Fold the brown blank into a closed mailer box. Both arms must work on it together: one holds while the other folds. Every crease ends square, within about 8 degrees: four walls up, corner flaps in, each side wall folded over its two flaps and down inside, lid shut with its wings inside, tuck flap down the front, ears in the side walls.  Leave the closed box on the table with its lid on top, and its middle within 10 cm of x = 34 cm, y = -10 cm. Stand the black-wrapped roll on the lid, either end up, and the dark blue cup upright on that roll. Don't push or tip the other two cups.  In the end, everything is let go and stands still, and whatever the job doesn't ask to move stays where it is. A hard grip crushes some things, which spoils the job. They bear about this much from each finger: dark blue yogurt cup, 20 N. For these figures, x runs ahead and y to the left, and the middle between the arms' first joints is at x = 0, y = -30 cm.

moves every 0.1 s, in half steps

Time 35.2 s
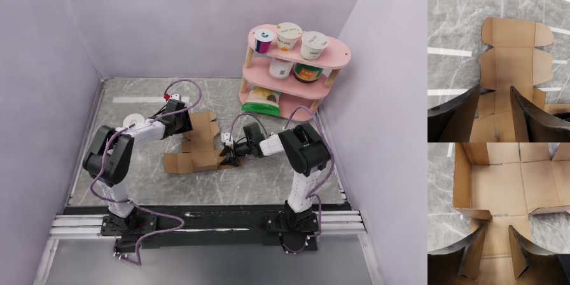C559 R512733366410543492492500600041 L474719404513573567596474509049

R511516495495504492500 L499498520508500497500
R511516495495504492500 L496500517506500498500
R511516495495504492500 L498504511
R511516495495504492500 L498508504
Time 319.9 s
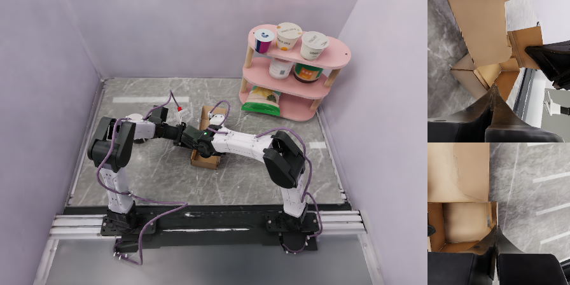C559 R509713369526571565597481483001 L489718376591541501536421451000

R482494502497498521500 L499504498
R487494501496498519500 L499504498
R488494500495498518500 L497504499
R490494499495498518500 L497504499
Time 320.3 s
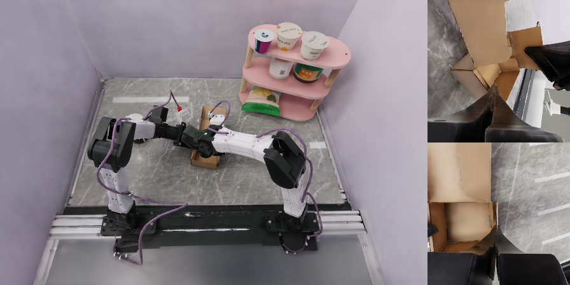C559 R509713369524571566597483483001 L489718376591541501536421451000

R490494499495498518500 L499504498
R493496500495498515500 L497504499
R493496500495498510500 L497504499
R494500499496498505500 L497504499
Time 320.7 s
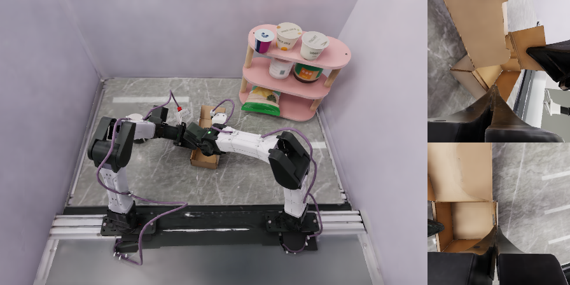C559 R508712370519574565598489483001 L489719376591541501536421451000

R496504498 L497504499
R499504498
R501504497
R501504497
R501504497
R501504497 L497504499
R501502497
hold
R500506500
R500508500
R500508500499500498514
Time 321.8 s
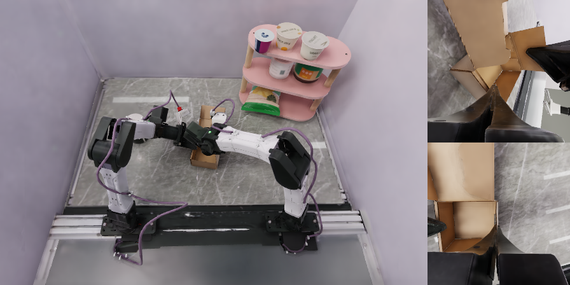C559 R507712370518574565598490484001 L489719376591541501536421451000

R502508499499500498509
R502508499499500498507
R503506501 L497504499
R504506502
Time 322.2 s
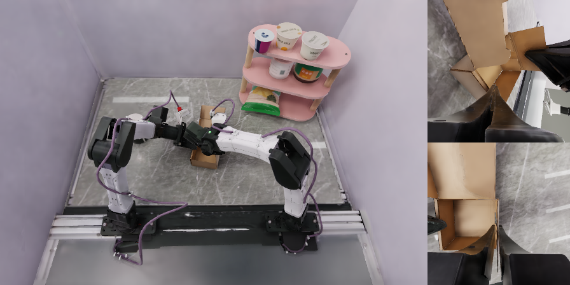C559 R507712369517575564598490485009 L489719376591541501536421451000

R504506502
R504506502
R506504501502502496512
R504504502502502496512
R505504504502502496509
